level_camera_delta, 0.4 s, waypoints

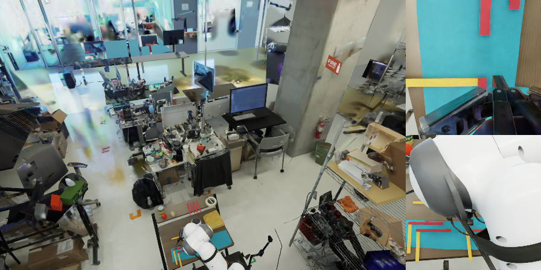R -56 1999 1125, 0 100 2, -34 -2 94, 0. Camera 2040, 0 57 82, 100 0 0

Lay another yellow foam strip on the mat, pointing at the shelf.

R351485563498505499531
